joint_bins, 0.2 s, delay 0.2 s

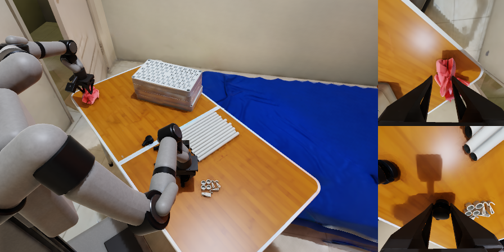R joints -29 22 -53 -96 0 85 -32, 416 -83 31, 3 -3 -100, 82 -57 4, 37. L joints -15 76 -19 -61 -85 -66 -7, 270 596 79, 1 0 -100, -65 76 -1, 41. Camera 134 -507 860, 40 56 -73, 82 -58 0

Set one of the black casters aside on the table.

128 127 128 131 128 126 128 0 128 128 128 128 128 128 128 118
